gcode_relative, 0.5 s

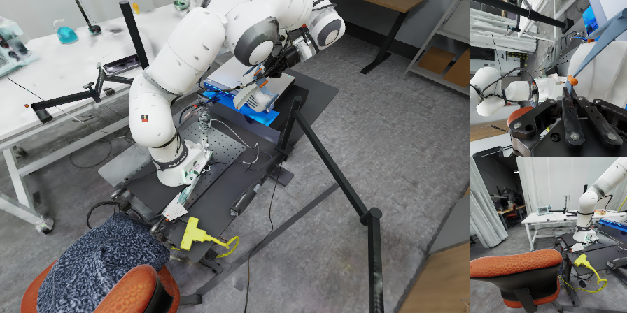R 467 -77 275, -71 52 -47, 48 -12 -87, 5. Camera -241 -487 810, 48 36 -80, 61 -79 1

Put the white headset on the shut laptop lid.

G91 G1 X109.7 Y27.5 Z-7.6 A0.1 B1.9 C-30.9 S0.2
